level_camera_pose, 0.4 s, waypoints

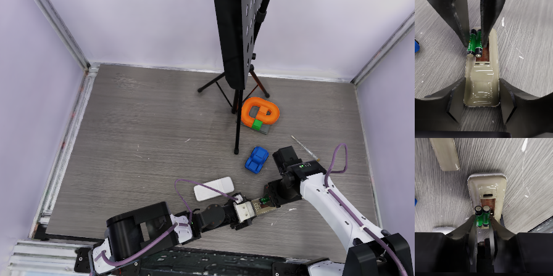R 206 846 145, 0 100 -4, 25 -4 -97, 19. L 152 874 119, 92 25 29, 30 0 -95, 49. Camera 892, 1 92 40, 100 -1 0
R551711286500600496525496403019 L538718280592525529530500405049

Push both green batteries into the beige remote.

R553710284500600499528499404013 L538719280592526529530500404007
